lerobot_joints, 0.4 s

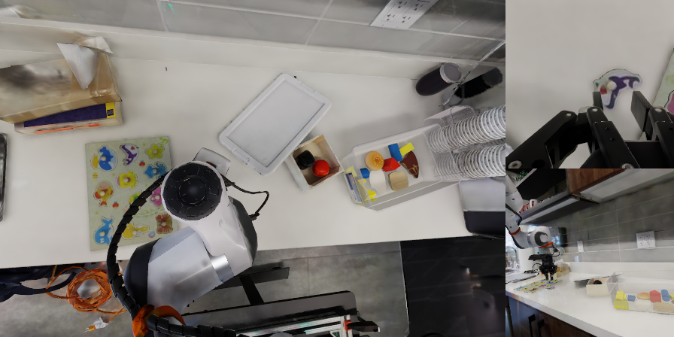R joints 37 9 -12 -132 3 142 5, 484 236 77, 2 2 -100, -31 95 2, 33. Camera 454 200 700, 16 -17 -97, -4 -99 17
{"j1.pos": 37.0, "j2.pos": 9.2, "j3.pos": -12.5, "j4.pos": -131.5, "j5.pos": 3.2, "j6.pos": 142.1, "j7.pos": 4.6, "grip.pos": 37}

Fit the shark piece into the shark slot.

{"j1.pos": 37.6, "j2.pos": 10.9, "j3.pos": -12.6, "j4.pos": -128.6, "j5.pos": 2.4, "j6.pos": 139.2, "j7.pos": 8.8, "grip.pos": 37}
